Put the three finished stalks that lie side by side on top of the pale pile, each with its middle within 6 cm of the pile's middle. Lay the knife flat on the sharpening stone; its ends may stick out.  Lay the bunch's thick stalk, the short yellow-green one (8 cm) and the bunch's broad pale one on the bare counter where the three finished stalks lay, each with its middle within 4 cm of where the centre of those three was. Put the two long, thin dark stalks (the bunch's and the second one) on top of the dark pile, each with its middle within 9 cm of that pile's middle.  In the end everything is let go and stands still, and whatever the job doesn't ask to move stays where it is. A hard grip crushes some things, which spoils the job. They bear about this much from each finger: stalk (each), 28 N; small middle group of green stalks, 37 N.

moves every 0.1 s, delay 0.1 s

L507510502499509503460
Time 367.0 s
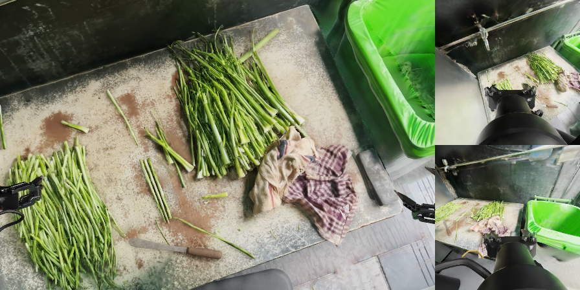C570 R603746316451557566582503557088e630717177 L412707307501581558600503493089e437616182

L515519504499519505460
L521526505498524505462e489499520
L522527505498524506481e492497525
L518529503498523507492
L521528505498525506500
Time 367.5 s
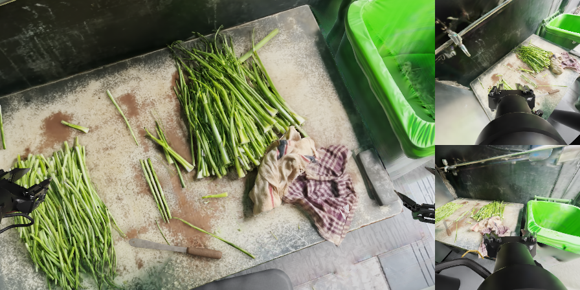C570 R603746316451557566582503557088e630717177 L420716309512583555590513459043e431617189

L521528505498525506500
L520526506498524506500
L520527506498524506500
L520527506498524506500
L520527505498524506500
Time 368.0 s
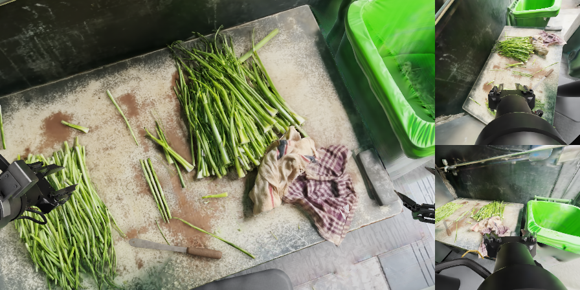C570 R603746316451557566582503557088e630717177 L430730312524587543562521424041e423619202

L520526506498525506500
L520527506498525506500
L520527506498524507500
L520527506498524507500
L520526506499525507500
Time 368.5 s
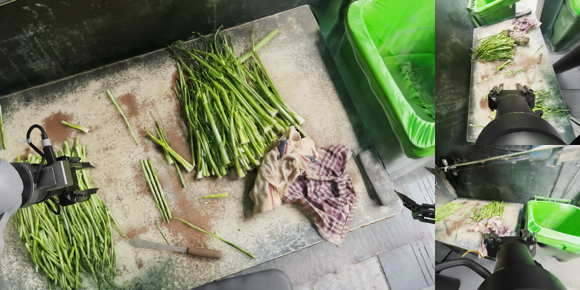C570 R603746316451557566582503557088e630717177 L439743314530591528520523405041e420621220

L519526506499525507500
L520526506498524507500
L520527507498524506500
L520527507498525506500
L519527506498525507500
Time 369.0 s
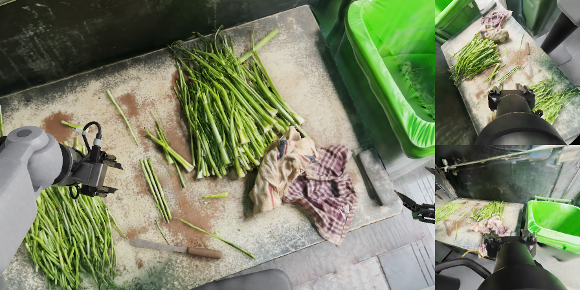C570 R603746316451557566582503557088e630717177 L448756317528595513474520406041e424625239

L520527507499525507500
L520528506499524507500
L519528506498524506500e504521533
L518528505498525506500e498525531
L518529506499525506500
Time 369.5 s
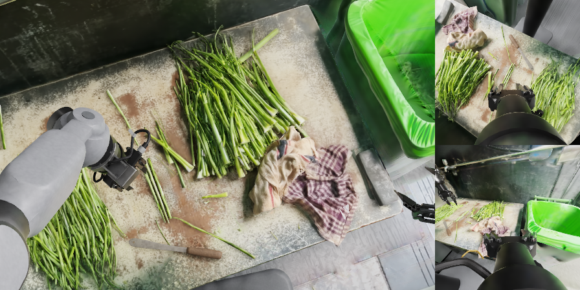C570 R603746316451557566582503557088e630717177 L456770320517598499433511426041e430632257

L516530504499525506500
L514531503498525506500e502528529
L508529502498519505500e490530523
L507526501499514502500
L503514500499507501500
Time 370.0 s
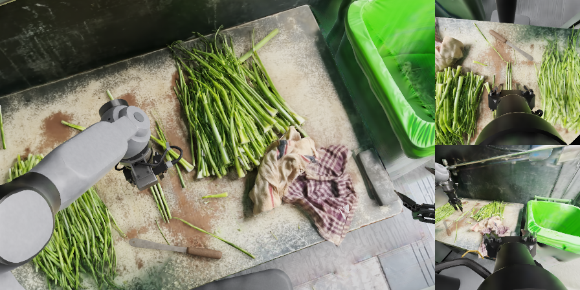C570 R603746316451557566582503557088e630717177 L461784322505600493409501459041e431643270

L502505499e496506503
L502500501e495503500
hold
hold
hold
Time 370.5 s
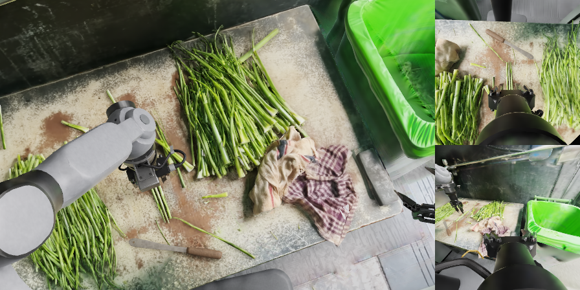C570 R603746316451557566582503557088e630717177 L462786322504600491407500462041e429647272

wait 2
L500502499
L500504498
L501506496500499500500e485510499
L501505496e481512499
L503505496
L503505498
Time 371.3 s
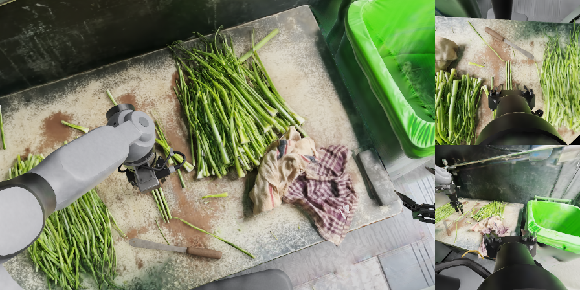C570 R603746316451557566582503557088e630717177 L462788321503600492408500461041e425650272

L501506498
L501505498e490509500
L501505498e488511500
L503506498500499499500
L502507499
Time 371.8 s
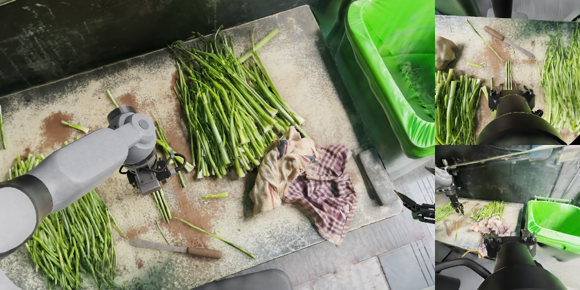C570 R603746316451557566582503557088e630717177 L462791321504600492408500461041e422654272

L501505499
L501504499
L500504500
L500505499e493509501
L500505499e493510501
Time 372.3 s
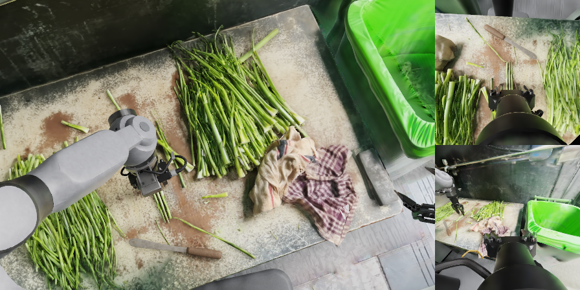C570 R603746316451557566582503557088e630717177 L462793321504600492408501461041e421655273

L500500500
hold
L500499499
hold
L501500498500500500479
L501501497500500500479
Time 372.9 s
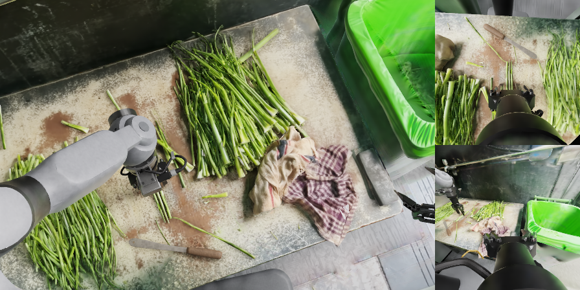C570 R603746316451557566582503557088e630717177 L462793321504600492408501460039e420657272

L501501497500500500484
L501500498500500500495
L502500499500500500490
L502500499500500500491
L502500499500500500493
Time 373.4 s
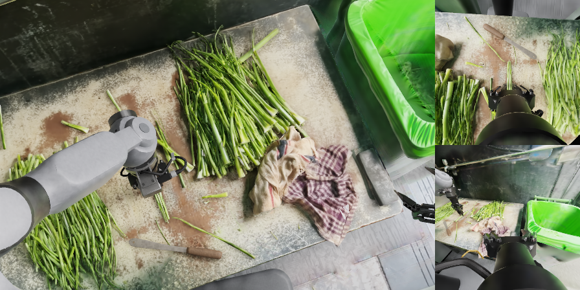C570 R603746316451557566582503557088e630717177 L462793321504600492408500460019e420657272

L502500499499501500494
L501500499499501500494
L500490500500500500504
L499481500
L500466502
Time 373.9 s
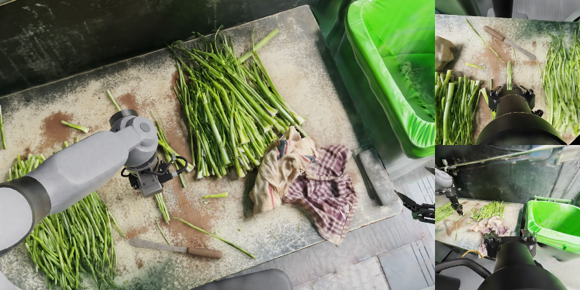C570 R603746316451557566582503557088e630717177 L462791320504600491408500460018e420656272

L500457502
L500470503
L500489503
hold
hold
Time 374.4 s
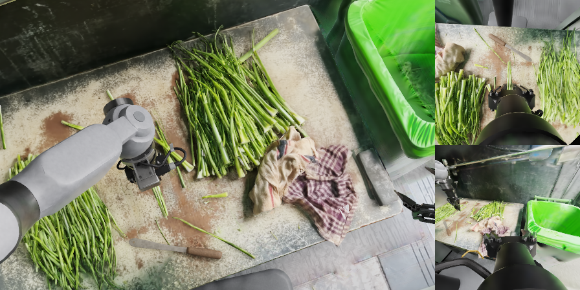C570 R603746316451557566582503557088e630717177 L462779321504600492408500461018e419649266

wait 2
L489494497499498501500
L479487494498496503500
L461486492498493505500
L450490489497492506500
L441496485496490507500
L439497485496490507500
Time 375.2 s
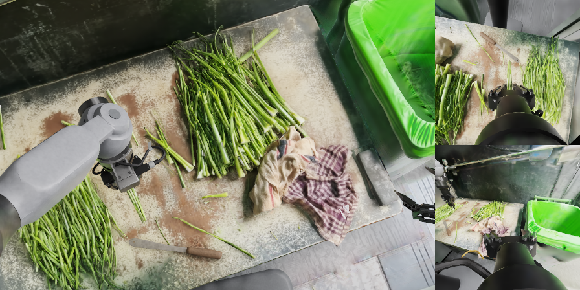C570 R603746316451557566582503557088e630717177 L446775315498599487413492452018e415646261

L438498486496490507500
L438499487496490507500
L442502488497490507500
L445505488497490507500
L457509491498493505500
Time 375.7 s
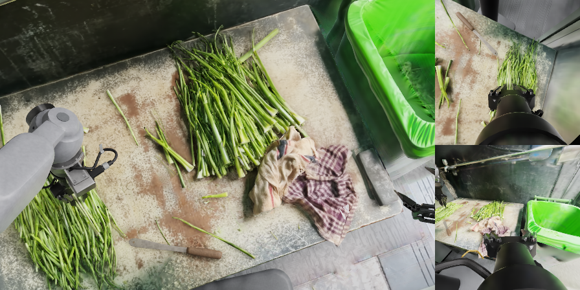C570 R603746316451557566582503557088e630717177 L417776307489597478424477440018e408647255

L467514494498495504500
L482516496499497502500
L490516498
L496513499
L498511500
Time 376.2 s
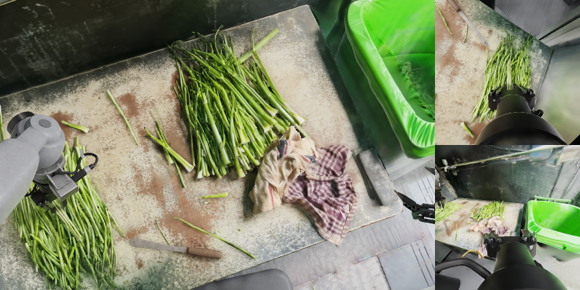C570 R603746316451557566582503557088e630717177 L406782304486596475428473436018e406651255

L499506501500500500514
L499503501500500500514e496505499
L499500502500500500511e496504498
hold
hold
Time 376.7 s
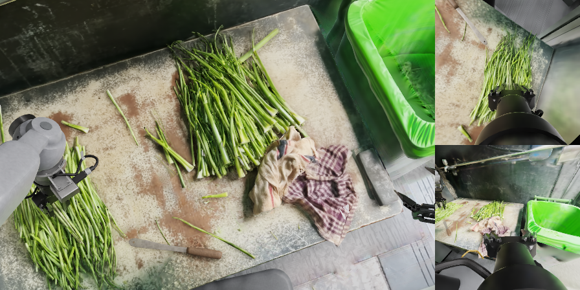C570 R603746316451557566582503557088e630717177 L406785304486596475429473436031e404653255

hold
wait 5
L500487501
L501473503501500500500
L505467527508494503493
L510470547514489505493
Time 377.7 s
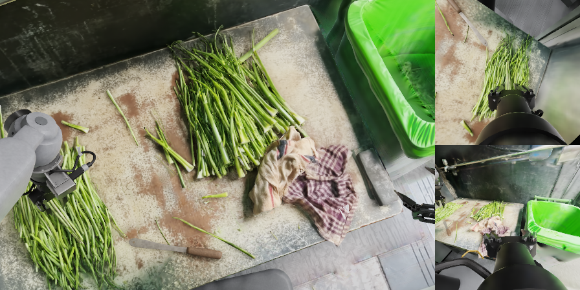C570 R603746316451557566582503557088e630717177 L406779306486596476430473434030e405651255

L513482561516489506495
L513492566516488506500
L510500566515488506500
L507502566515488506500e530507531
L500505566516487506500e529511531
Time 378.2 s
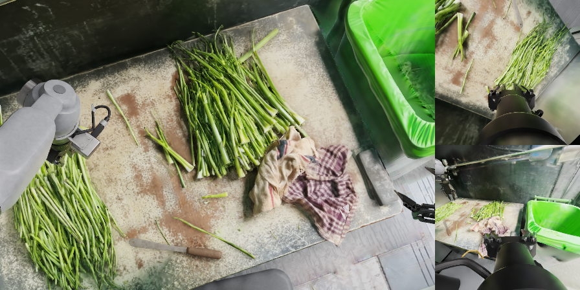C570 R603746316451557566582503557088e630717177 L410773336478598499449488415025e414650263

L492506566516487507500
L490518549513489506500
L494527536511491505500
L498530516507494503500
L501527505504496502500
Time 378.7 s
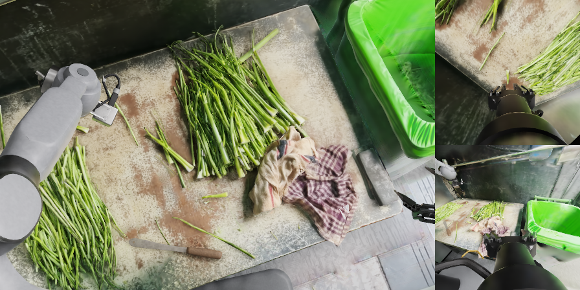C570 R603746316451557566582503557088e630717177 L407780361467593517468505406025e423658275

L501515500
L503507498
hold
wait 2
L502508501500502500500
L503516503500504500500
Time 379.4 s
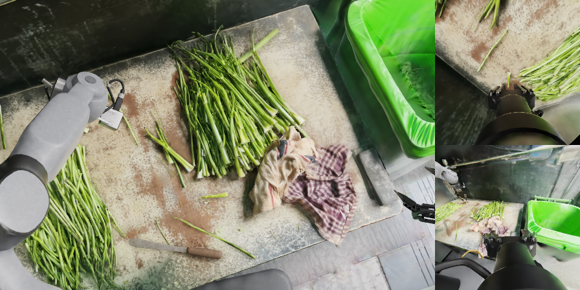C570 R603746316451557566582503557088e630717177 L407786362465592518470507405025e424662278

L502519500
L500516499
L498509501500500501489
L498505500500500501489e493507499
L499502500500500500486e493505498
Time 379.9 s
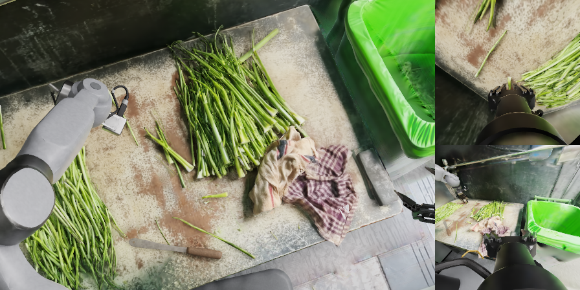C570 R603746316451557566582503557088e630717177 L408792363465592519467507406019e424665279

L501502500500500499491
L500501500
hold
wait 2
L500492500500500500504
L500483500
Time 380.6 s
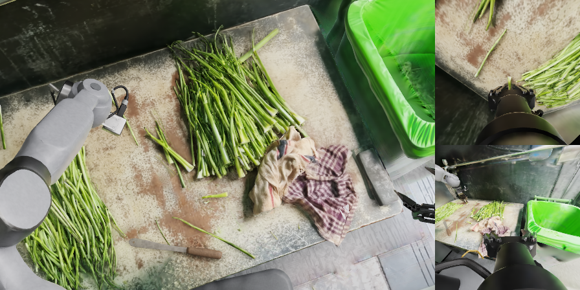C570 R603746316451557566582503557088e630717177 L408792363466592519466507406011e422666279

L499468500
L499459501
L500471502
L501488502
hold
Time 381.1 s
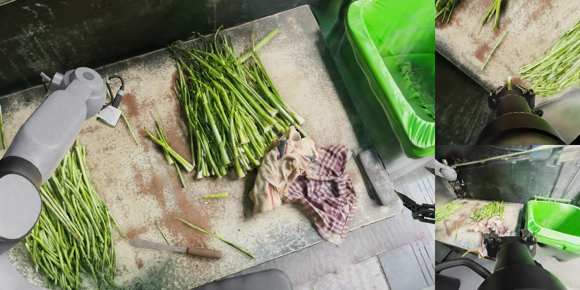C570 R603746316451557566582503557088e630717177 L408780363465592520466507406011e422659275

hold
hold
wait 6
L507494493500504500500
L515489485500507500500
L529489473499512501500
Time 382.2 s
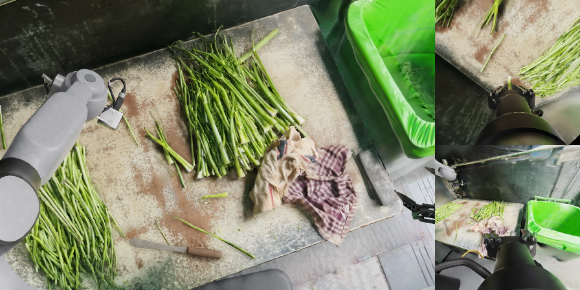C570 R603746316451557566582503557088e630717177 L410779361466592520464507407011e422657274

L538494463499516501500
L545499456498518501500
L545500454498518501500
L547501454498519501500
L548500454498519501500
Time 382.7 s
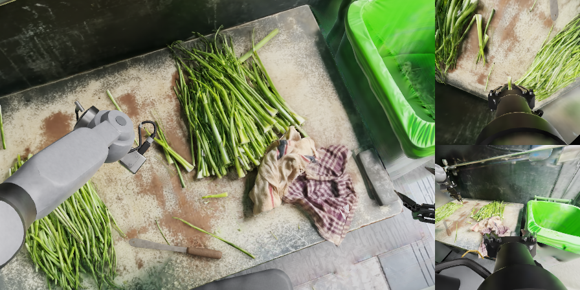C570 R603746316451557566582503557088e630717177 L429776344471592528439505421011e422645265

L548502454498519501500
L549503454498519501500
L544512458498518501500
L540519462498517501500
L527527472498513501500
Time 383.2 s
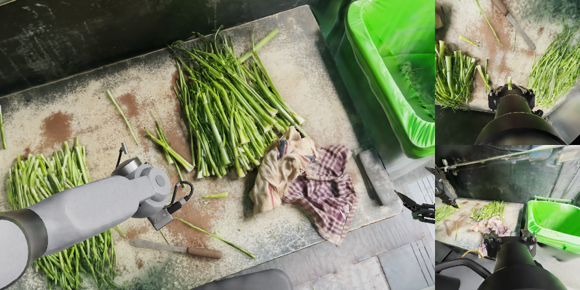C570 R603746316451557566582503557088e630717177 L452779324479592534418502443011e426639262

L517530482498510501500
L506526491499505500500e496521517
L502522495e491522513
L502517497
L502513499
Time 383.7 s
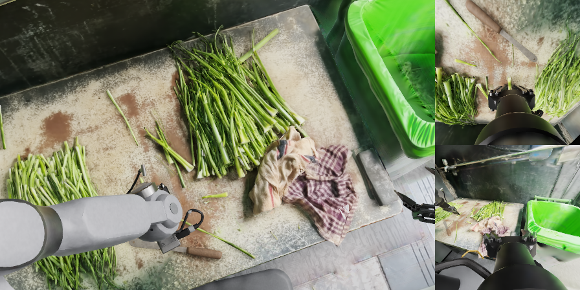C570 R603746316451557566582503557088e630717177 L457790318482592535412501453011e427645269

L501507501500500500514
L501503501499500500509e496506502
L500501501500500500506e495505501
L501501501
L501502500
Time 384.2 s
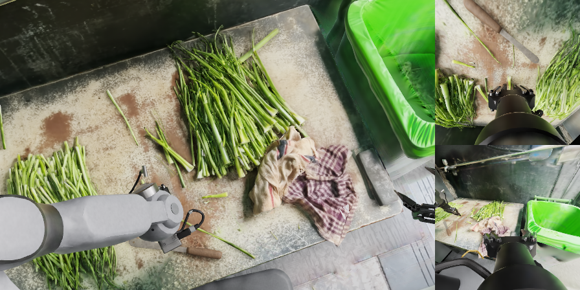C570 R603746316451557566582503557088e630717177 L457792318482592535412500453020e426648270

L502502499
hold
hold
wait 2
L499487500
L499474500
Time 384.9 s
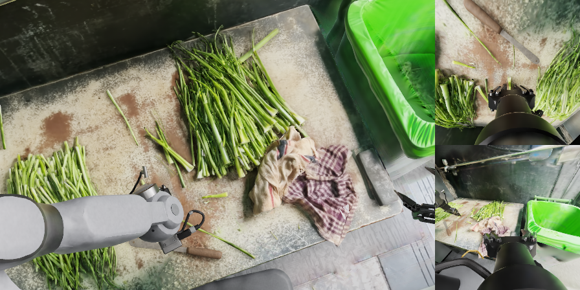C570 R603746316451557566582503557088e630717177 L458792317482592534412500453020e425647269

L485461505
L471456507
L451463510
L443472510
L439482509
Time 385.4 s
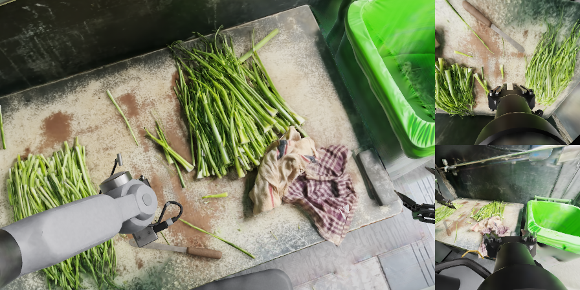C570 R603746316451557566582503557088e630717177 L445776319483592534411500454020e417637253

L441485511e484492468
L451489509e491494477
L459490508
L478494504
L491497502
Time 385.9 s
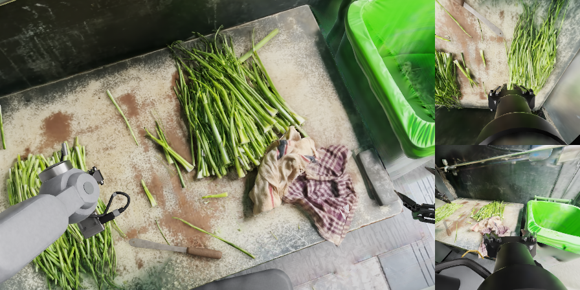C570 R603746316451557566582503557088e630717177 L422771322482592534412500453020e410635240

L499498501
hold
hold
hold
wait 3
R488496509501497500460
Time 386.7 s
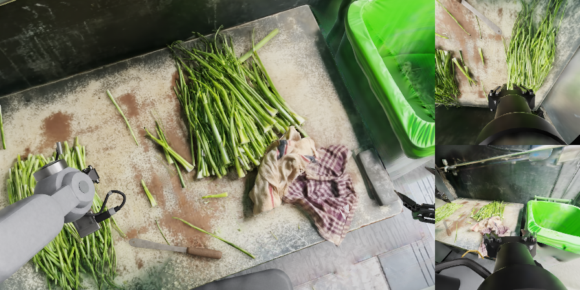C570 R603746316451557566582503557088e631717178 L421770323482592535412501453020e409635239

R476491517502494501460
R459487524503491502461e525484528
R450485528503490502480e529477536
R443488524502488501491
R441487521502488502500
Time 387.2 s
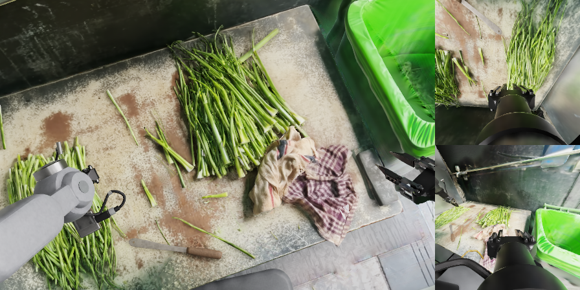C570 R586740327442553562574503567040e640712190 L421770323482592535412501453020e409635239

R439488518501488502500e523481548
R438489515500488502500e521475551
R438493509499488501500
R437494505499489500500
R436497500498489500500
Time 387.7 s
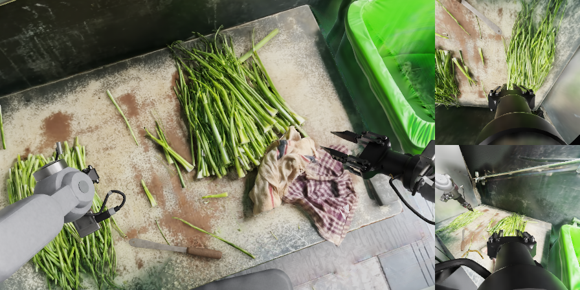C570 R555734334429551549559504581039e649704216 L421770323482592535412501453020e409635239

R435498496498489500500
R437502492497489499500
R436505488496489498500
R438509484495490496500
R440512480495490495500
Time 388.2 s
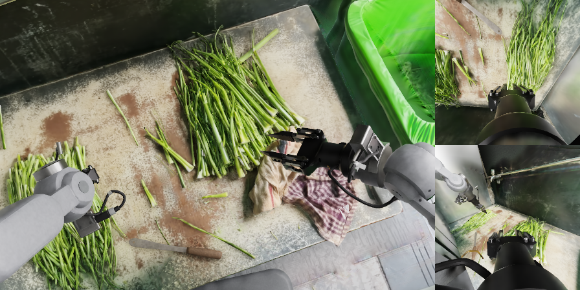C570 R522734331422554532543508590039e649695246 L421770323482592535412501453020e409635239

R443517475495490494500
R446522472494491493500
R450527467494492491500
R454530465495492490500
R460534461495492489500
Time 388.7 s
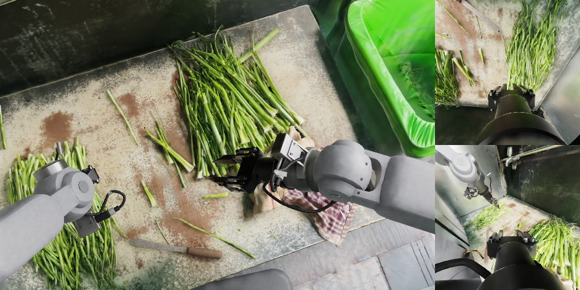C570 R495744317426566515531512594039e635685277 L421770323482592535412501453020e409635239

R465538460495492487500
R474543457496492484500e444469548
R481546458497493483500e435464544
R493547463500494481500
R500549464501494480500
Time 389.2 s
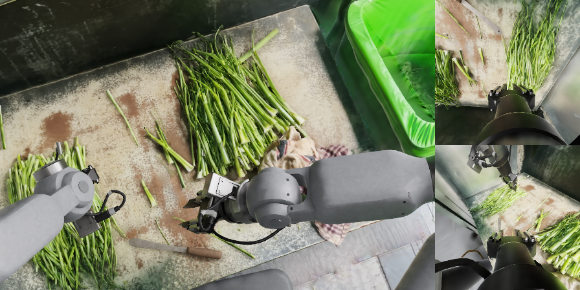C570 R481765296445584502522512597039e608673301 L421770323482592535412501453020e409635239

R507542470502495482500e434474521
R511536476502496484500e438470512
R512525488503497487500
R510519492503498490500
R506509497502499495500e478485498
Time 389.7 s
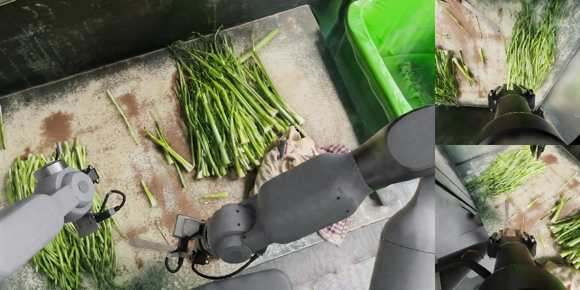C570 R485783284470595503517502599039e580664309 L421770323482592535412501453020e409635239

R502503499e489486496
R501500502
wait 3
R500501500
R499503499
R499505499e488488496
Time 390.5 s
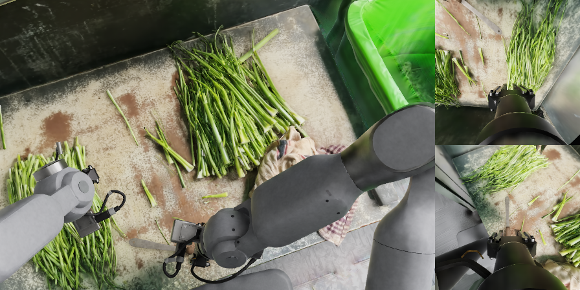C570 R486785283473596504516501599039e574660309 L421770323482592535412501453020e409635239

R499505499e486486495
R501503501
R500504500
R500505500
R500505500e493496499
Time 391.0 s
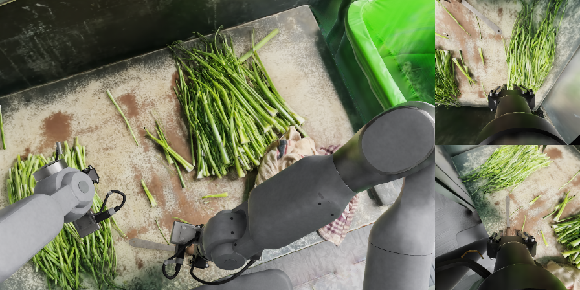C570 R485787283473596504516501599039e570657308 L421770323482592535412501453020e409635239

R500505500e492495498
R500504500
R500505500
R500505500
R500505500
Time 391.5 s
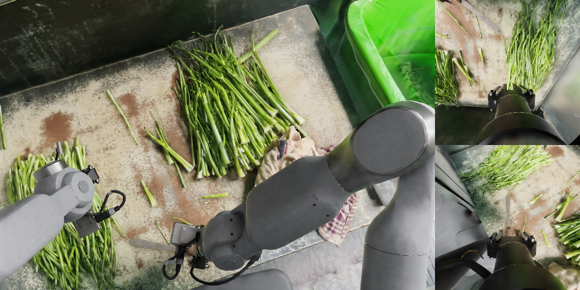C570 R485789283473596504516501599039e568657308 L421770323482592535412501453020e409635239

R500505500
R500505500
R500505500
R500505500
R500505500
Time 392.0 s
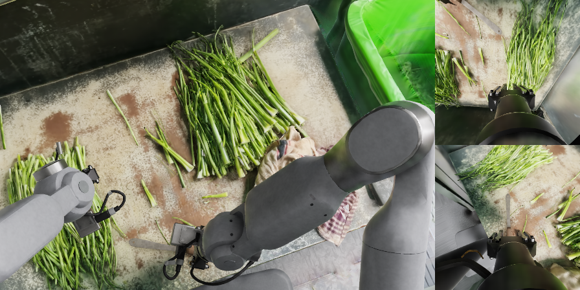C570 R485791283473596503516501599039e567658309 L421770323482592535412501453020e409635239

R500504500
R500504500
R500504500
R501505500
R500505501
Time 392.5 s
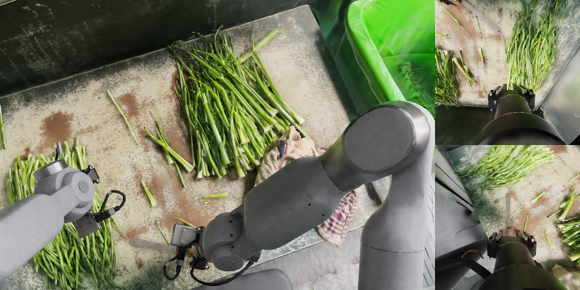C570 R485793283473596504516501599039e566660309 L421770323482592535412501453020e409635239

R500500500
R500500500
R500499500
hold
R501500500500499501480
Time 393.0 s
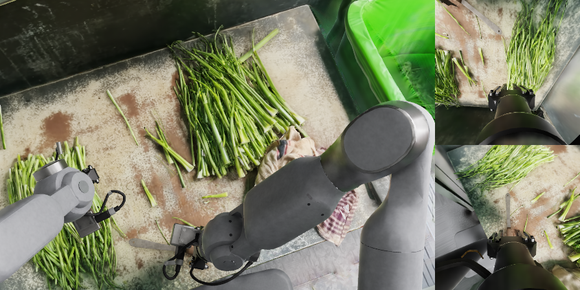C570 R485793283473596504516501599039e566660309 L421770323482592535412501453020e409635239

R502500499500498501480
R502501498500499500474
R501500499500499500485
R501500499500500500488
R501500499500500500488
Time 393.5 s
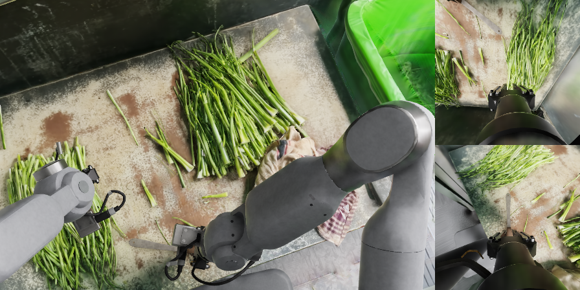C570 R485793283472596503515501599020e567660309 L421770323482592535412501453020e409635239

R500500500500500500488
R500492500
R500485500
R499473500
R499466500
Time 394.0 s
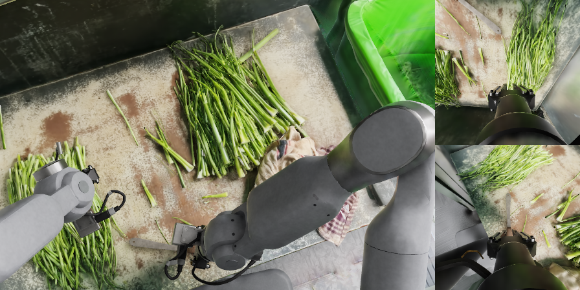C570 R486789283473596503515501599020e568657308 L421770323482592535412501453020e409635239

R498476500
R498491500e500491495
Re497496498
hold
hold
